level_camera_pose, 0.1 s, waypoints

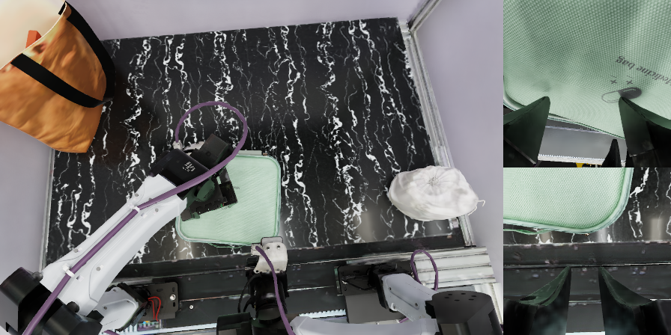R 27 673 -79, -6 76 65, 100 1 7, 30. L -100 667 55, -2 100 1, 94 2 33, 75. Camera 768, 0 97 23, 100 0 0
R507668230494576565600501507030 L475667264498600501594502533075

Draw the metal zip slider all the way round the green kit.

R508667234496571570600500506030 L472673262492600496595509530075
